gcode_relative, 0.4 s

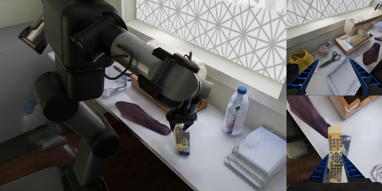R 269 -283 92, 3 27 -96, 91 -40 -8, 41. L 247 402 262, 74 -34 -57, -41 -91 2, 101. Camera -269 -942 863, 40 71 -58, 87 -49 0

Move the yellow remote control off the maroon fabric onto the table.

T1 G91 G1 X15.7 Y-97.7 Z-7.4 A-1.0 B0.0 C2.1 S0.0
